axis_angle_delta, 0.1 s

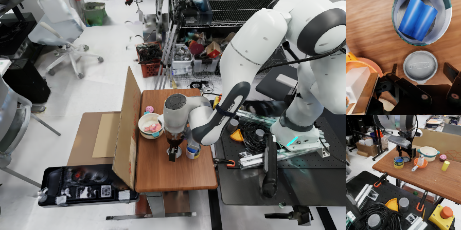R 540 116 10, 1 0 -100, 12 99 0, 88. Camera 527 554 824, 3 -63 -78, -100 -5 0

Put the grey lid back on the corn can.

position: -0.1 0.0 0.1; rotation: -0.11 0.96 0.27 0.2; gripper: 8.4
